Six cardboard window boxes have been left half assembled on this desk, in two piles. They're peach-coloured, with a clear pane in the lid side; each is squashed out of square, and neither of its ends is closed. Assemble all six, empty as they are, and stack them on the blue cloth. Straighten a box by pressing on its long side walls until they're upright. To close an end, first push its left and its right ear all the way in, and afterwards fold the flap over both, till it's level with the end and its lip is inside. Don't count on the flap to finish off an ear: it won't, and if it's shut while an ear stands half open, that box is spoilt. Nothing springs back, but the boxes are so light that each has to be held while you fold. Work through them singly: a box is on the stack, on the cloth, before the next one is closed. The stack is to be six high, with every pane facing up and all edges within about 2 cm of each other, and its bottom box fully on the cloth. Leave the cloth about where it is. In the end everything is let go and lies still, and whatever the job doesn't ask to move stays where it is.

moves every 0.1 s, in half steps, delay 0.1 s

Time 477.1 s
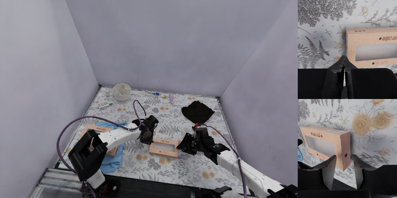C549 R559688316461580546583552482022 L503690323520593532597485482000

R506492496508484510479 L505492530536496491500
R494496502515488530488 L533512533520498489500
R492496512523494547500 L541520525512498488500
R508520510521504551500 L546516515508500488500
R516532512519510550500 L552512515508500486500
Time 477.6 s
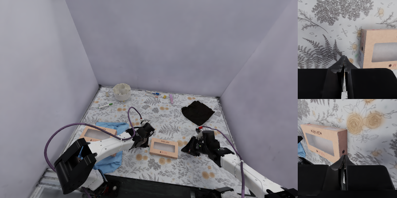C549 R562694313448570549572567481000 L500695324516589543598491482000

R496524512517502534500 L556508510506502486500
R472514513517492520500 L554508507506502486500
R467488521520488509500 L546496509506502486500
R475478521518490506500 L540488511506500484500
R488482514512496504500 L534482513506500484500
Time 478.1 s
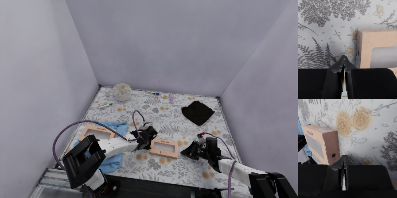C549 R561698314441562552565574485000 L503699324517588544598491481000

R492488506506498504500 L532480513504500486500
R494490504 L530480511504500486500
R494492500 L530480511504500486500
R494494500 L530480511504500488500
R496496500 L526482509502502490500
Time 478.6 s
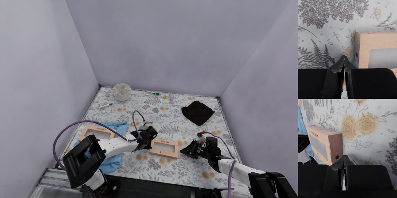C549 R560697315440560553564576486000 L504698325518588545598489482000

L522484505502502492500
L520486503500502492500
L514490502
L506496500
hold
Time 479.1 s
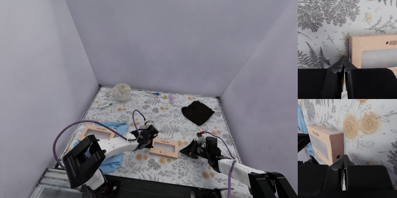C549 R560697315440560552564576487000 L507697325522587545597485481000

hold
hold
hold
R486500502 L512490506502500498500
R470502505 L528478509504498494500
R466500505502498500500 L540474509504500488500
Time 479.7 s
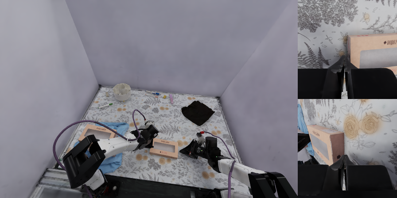C549 R558697314438559551563577488000 L509695326524586545597483481000

R474498509502500502500 L544476505502502484500
R480492509500500504500 L550480499499504480500
R478486507502496508500 L560474498499506474500
R476482505502494508500 L566470498499506470500
R474476505502492510500 L570468498499508468500
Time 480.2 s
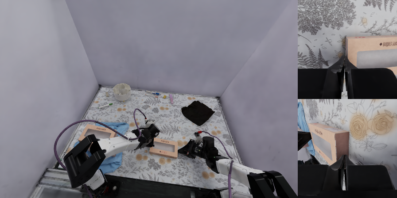C549 R556696315439559552564576488000 L508695327521586547597485482000

R474468507502494510500 L566462494499508470500
R472458511502494510500 L562456490497508472500
R470440509502494510500 L556438491497508472500
R466424509502494510500 L550422491497510470500
R466410511504494510500 L548408491497510468500
R464404511504494510500 L544398491497512468500
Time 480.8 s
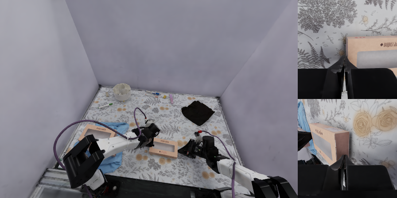C549 R554691315439560552564576488000 L507691326520587545598487483000

R466404507502496510500 L544392487497514468500
R466406501500496508500 L544394481495516468500
R464400497498496508500 L539390477493516468500
R464392497498496508500 L535386477493516470500
R462382497498498508500 L531376475493516472500
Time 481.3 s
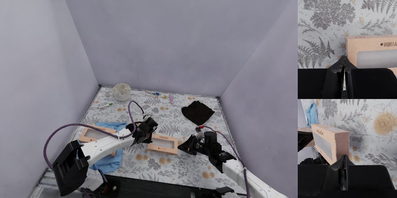C549 R552677315439559552564576488000 L504677327521587545597486483000

R462374497498500508500 L527372473493516472500
R458364499498502508500 L519366469493518472500
R454356501500504510500 L511364468493520472500
R434360508500506510500 L495364466493524474500
R418366512498508510500 L481368464493528474500
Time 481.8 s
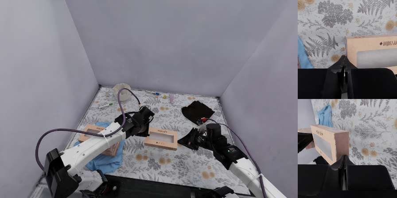C549 R546655316440558554563577488000 L498655327523586546597484481000

R388378515500506510500 L455388463493530476500
R368392520500506512500 L437406462493532476500
R347408522504506516500 L419448456489532478500
R335416524509508520500 L411478452485532480500
R331426527509508522500 L411490452487532478500
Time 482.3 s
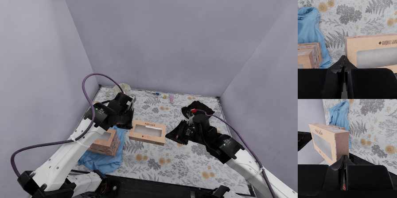C549 R523641315439560552564576488000 L476639327525585547596483479000

R329430531511510522500 L411496454489532478500
R335434532509512520500 L417498460489530478500
R343442530508512518500 L421498466489528478500
R351442528508512518500 L431496468489526476500
R357444524508512518500 L441490470489524472500
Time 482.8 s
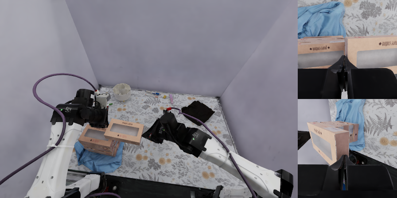C549 R494639315438561550564576488000 L447637327523585547597483482000

R365446522508512516500 L451490469491522472500
R370452519506510516500 L461490467491520470500
R383458521506510514500 L473492467493520470500
R391464521506510514500 L481492466491518468500
R401468521506510514500 L491494468491516468500
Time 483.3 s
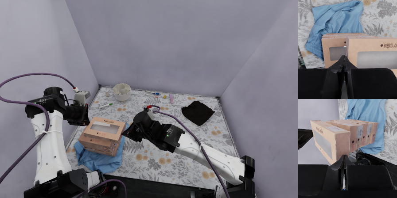C549 R472636315437560550563577488000 L425636328522585548597485482000

R408472518506510514500 L497498472495512468500
R434474516506510512500 L525498469495510468500
R458474515506510512500 L547496469493510466500
R476474515506510512500 L567494470493512466500
R480472517506508512500 L569492470493510466500
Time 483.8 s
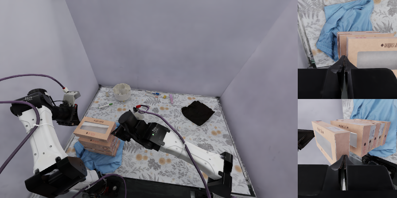C549 R463636315438560551563577487000 L416636328522585548597486481000

R478470517506508514500 L569494470491508466500
R478468517506508514500 L567494470491506466500
R478470515506506514500 L567494470491506466500
R476476511506504512500 L565494470491506466500
R476482507504500512500 L565494470489504466500
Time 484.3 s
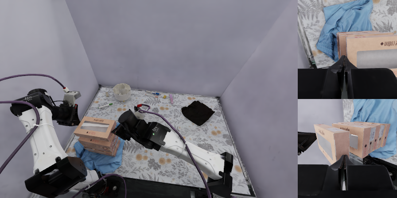C549 R464634317439559554562577486000 L416636329522585548597486479000

R476484505504500512500 L565494470489504466500
R474486503502498512500 L565494470489504466500
R474486503502498512500 L565494470489504466500
R474486501502498512500 L565494468489504466500
R476486501502498512500 L565494468489504466500
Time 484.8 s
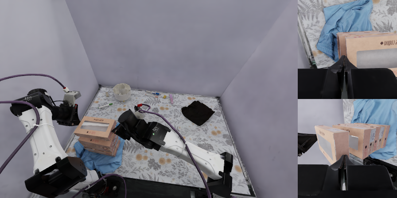C549 R464634317440558555562577486000 L416636329522584549597487479000

R476484501502498512500 L565496468489504466500
R476484501502498512500 L565494468489504466500
R476484501502498512500 L565494468489504466500
R476484501502498512500 L565494468489504466500
R500500500500500500500 L500500500500500500500
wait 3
R494480498502498506500 L516492494502502492500
R490458496504498514500 L532484489506504488500
R484460496504496516500 L536486487506504484500
R480464497504496518500 L540490485506506482500
